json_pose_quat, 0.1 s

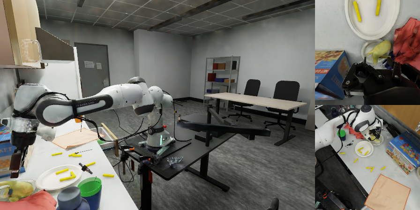R 813 74 231, 26 -6 -96, 27 96 1, 78. Camera 811 850 612, -68 -70 -21, -71 70 0
{"arm": {"position": [0.813, 0.074, 0.231], "rotation": [0.134, 0.135, 0.982, -0.013], "gripper": 0.078}}

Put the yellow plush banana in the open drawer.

{"arm": {"position": [0.829, 0.102, 0.240], "rotation": [0.130, 0.133, 0.982, 0.034]}}
